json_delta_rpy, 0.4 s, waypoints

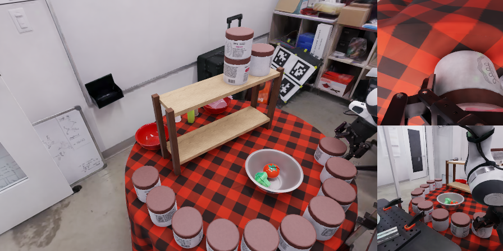R 382 -340 44, 27 28 -92, -73 69 0, 85. Camera 294 493 720, 59 -50 -63, -68 -73 -5

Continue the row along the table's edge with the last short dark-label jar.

{"arm": {"position": {"x": -2.8, "y": 0.3, "z": 0.9}, "rotation": {"roll": -0.1, "pitch": 0.1, "yaw": -0.1}, "grip": 0.51}}
